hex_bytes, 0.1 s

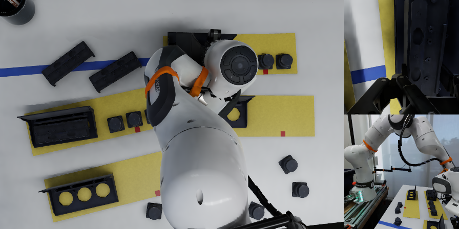R 157 919 209, 1 97 25, 2 -25 97, 50. Camera 966, 6 100 5, 100 -6 0

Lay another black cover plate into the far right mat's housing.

7FC7FC80D800800800E24
